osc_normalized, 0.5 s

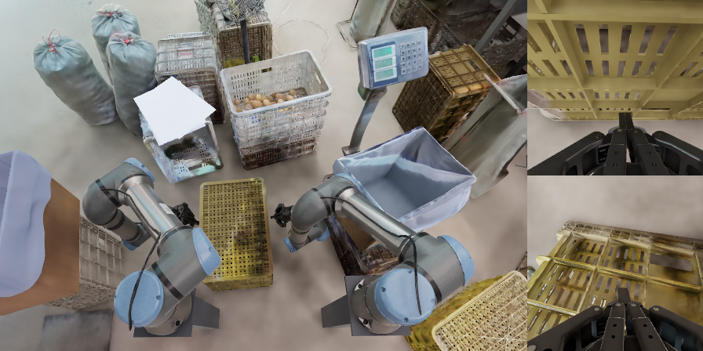R 491 -23 175, 14 64 -76, -97 -8 -24, 0. L 463 386 173, 1 -62 -78, -100 -7 5, 2. Camera -81 3 1733, 47 1 -88, -1 -100 -2

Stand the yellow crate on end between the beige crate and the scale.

[0.013, 0.008, -0.127, 0.001, -0.015, -0.001, 1.00, 0.010, -0.008, -0.122, 0.008, -0.029, 0.001, 0.97]
